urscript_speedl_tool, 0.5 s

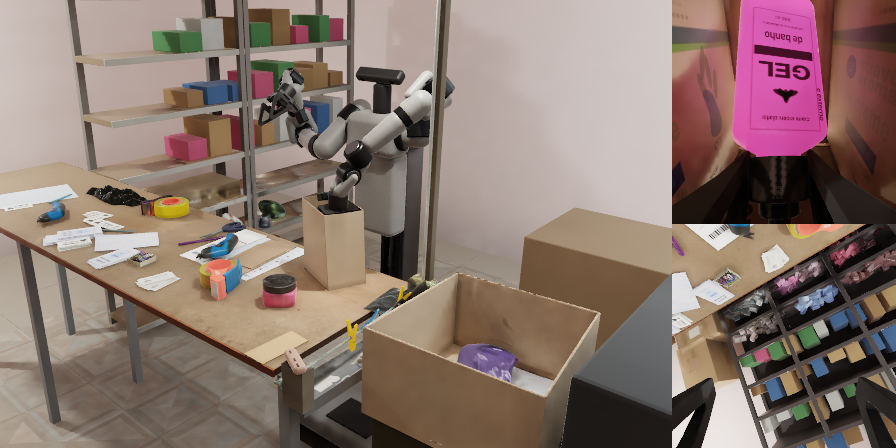R -222 380 2021, -50 63 -59, 47 -38 -80, 90. L 2 661 1710, -4 100 9, 91 0 40, 34. Camera 800, 0 34 94, 100 0 0

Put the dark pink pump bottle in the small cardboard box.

speedl(in_tool([0.000, 0.000, 0.000, 0.00, 0.00, 0.00]), a=5) # right
rq_move(1) # right
speedl(in_tool([-0.007, -0.003, 0.028, 0.00, -0.11, 0.01]), a=5) # left
rq_move(188) # left
